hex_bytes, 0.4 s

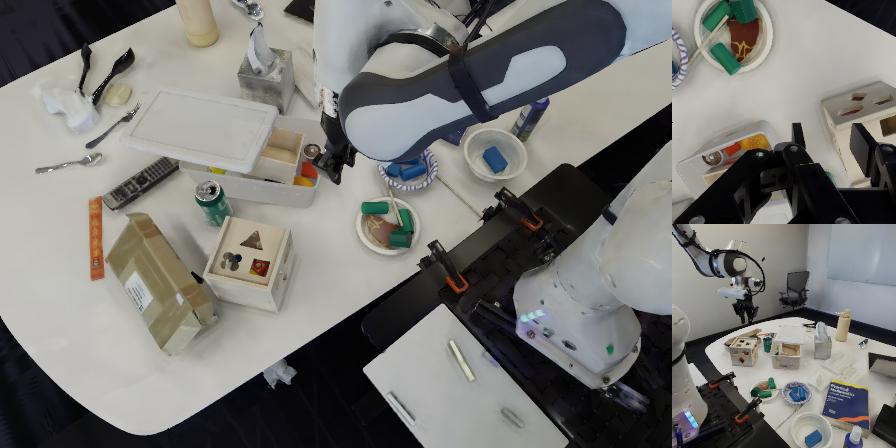R 18 631 426, -1 100 -2, -54 -2 -84, 39. Camera 978, 1 89 46, 100 -1 0

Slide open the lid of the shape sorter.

6F79DF9F78097FC6F3B64
